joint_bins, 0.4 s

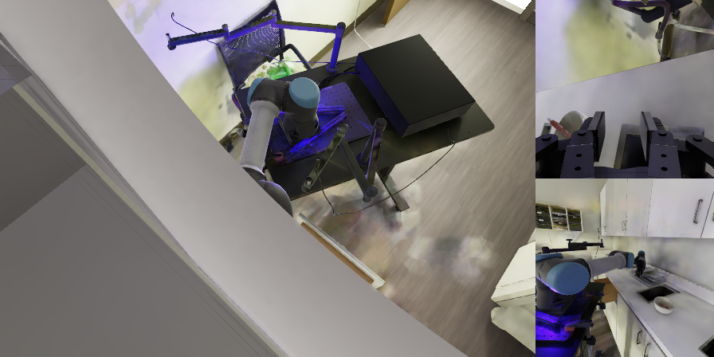R joints -303 -181 -14 48 -70 45, 485 346 354, -15 -85 -51, -46 52 -72, 28. Camera 447 748 1608, -16 -40 -90, -93 37 0

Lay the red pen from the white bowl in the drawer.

116 139 114 149 121 92 85
